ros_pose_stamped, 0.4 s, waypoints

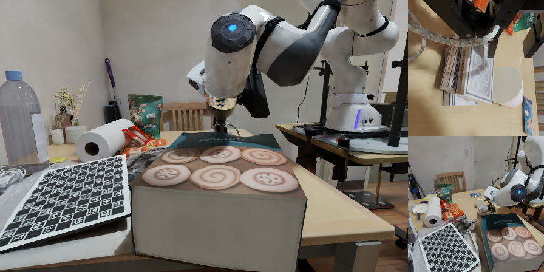R 562 164 118, -10 -82 -57, -1 -57 82, 35. Camera 694 808 230, -14 -97 -21, -99 14 -1
pose: {position: {x: 0.5619, y: 0.1636, z: 0.1181}, orientation: {x: 0.885, y: -0.025, z: -0.041, w: 0.462}}
gripper: {position: 0.0353}

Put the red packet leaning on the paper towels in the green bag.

pose: {position: {x: 0.6202, y: 0.1358, z: 0.1416}, orientation: {x: 0.829, y: 0.210, z: -0.139, w: 0.499}}
gripper: {position: 0.0342}
